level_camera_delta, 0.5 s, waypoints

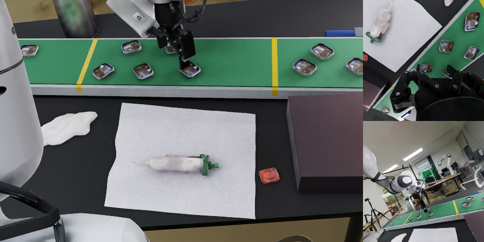R -87 652 740, 0 100 -1, -56 1 83, 87. Camera 748, -8 76 64, 99 11 0

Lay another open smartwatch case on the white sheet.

R527515498501493501501
